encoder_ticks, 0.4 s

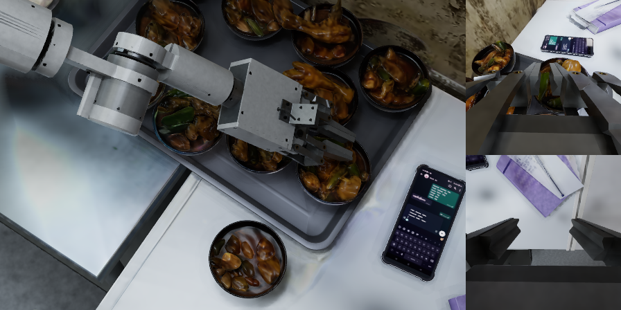R joints 131 -51 -82 -100 52 139 28, 406 -474 178, 3 1 -100, 0 -100 -1, 74. L joints 9 83 24 -57 -82 8 -13, 626 -89 85, 34 -66 -67, -92 -37 -10, 14. Camera 236 -162 1043, 29 19 -94, 55 -84 0
3539,1464,1119,911,2636,3630,2361,74,2149,2987,2326,1397,1118,2143,1901,14

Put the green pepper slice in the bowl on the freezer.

3539,1464,1119,911,2636,3630,2361,74,2162,2984,2305,1399,1140,2147,1900,11
